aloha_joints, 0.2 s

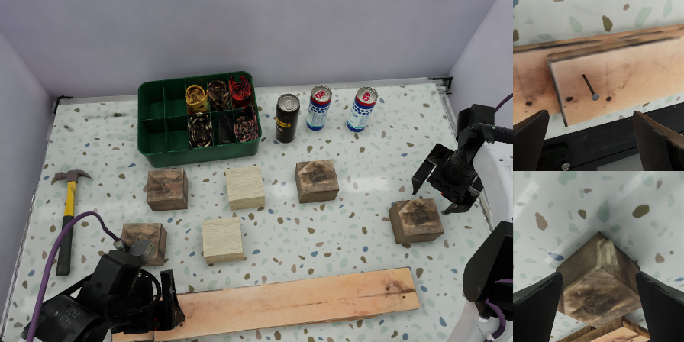R joints -13 124 105 -63 5 25, 413 -396 69, 13 -11 -99, -62 -78 1, 71. L joints -25 52 35 -50 7 -33, 144 191 78, 30 -28 -91, 6 -95 31, 81. Camera 49 -7 872, 47 2 -88, 2 -100 -1
[-0.441, 0.914, 0.619, -0.875, 0.122, -0.573, 0.95, -0.228, 2.156, 1.839, -1.105, 0.085, 0.442, 0.83]

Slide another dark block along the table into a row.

[-0.441, 0.914, 0.619, -0.875, 0.122, -0.573, 0.95, -0.198, 2.111, 1.691, -0.992, 0.065, 0.511, 0.82]
